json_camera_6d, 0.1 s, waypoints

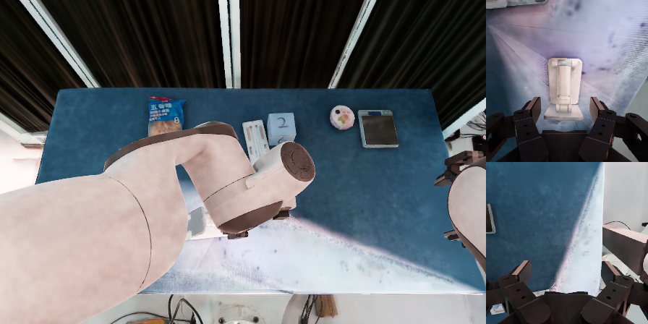R 355 81 567, -1 38 92, -4 92 -38, 85. L -43 127 769, -39 39 83, 13 92 -38, 60. Camera 870, 1 -38 -93
{"right": {"position": [0.355, 0.081, 0.567], "rotation": [0.999, 0.040, -0.007, -0.040, 0.924, -0.380], "gripper": 0.085}, "left": {"position": [-0.043, 0.127, 0.769], "rotation": [0.911, 0.043, 0.409, 0.125, 0.918, -0.375], "gripper": 0.060}}

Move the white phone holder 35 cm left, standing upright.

{"right": {"position": [0.355, 0.081, 0.567], "rotation": [0.999, 0.041, -0.007, -0.040, 0.924, -0.379], "gripper": 0.085}, "left": {"position": [-0.048, 0.135, 0.798], "rotation": [0.900, 0.044, 0.433, 0.135, 0.917, -0.375], "gripper": 0.060}}
